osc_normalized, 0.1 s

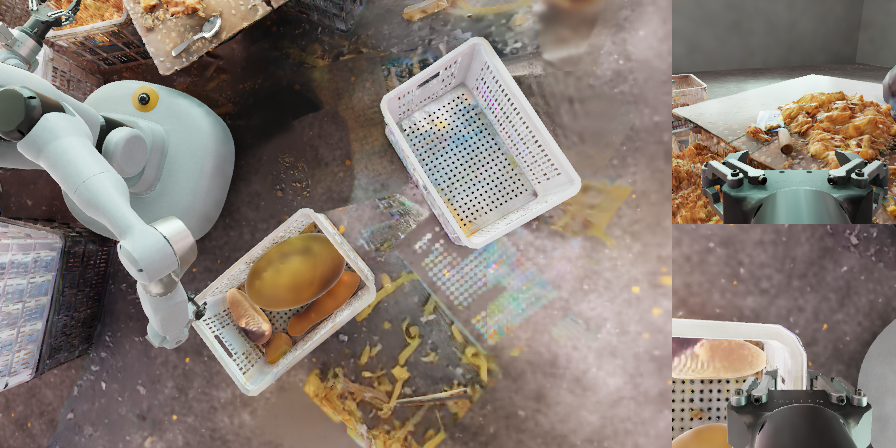R -397 -366 252, 2 22 -98, 54 82 19, 32. L 416 201 438, 95 -15 -28, -15 -99 0, 102. Camera -41 -905 1438, -1 14 -99, 26 -96 -14

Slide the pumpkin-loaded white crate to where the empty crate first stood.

[-0.045, -0.049, 0.005, -0.009, -0.003, 0.021, 0.40, 0.000, 0.000, 0.000, 0.000, 0.000, 0.000, -1.00]
